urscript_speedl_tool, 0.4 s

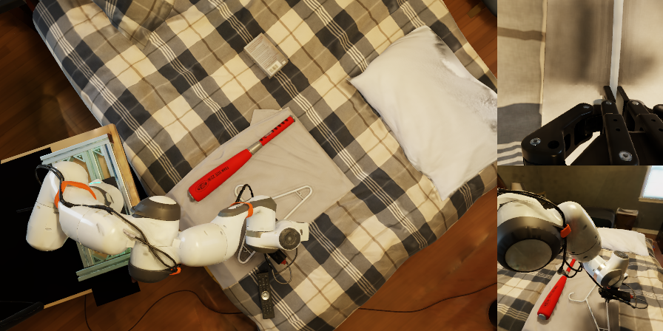R 124 1450 -132, -2 100 2, -71 -3 71, 8. Camera 1475, 0 100 8, 100 0 0

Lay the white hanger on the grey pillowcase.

speedl(in_tool([0.001, 0.000, 0.002, -0.01, -0.01, 0.00]), a=5)
rq_move(172)
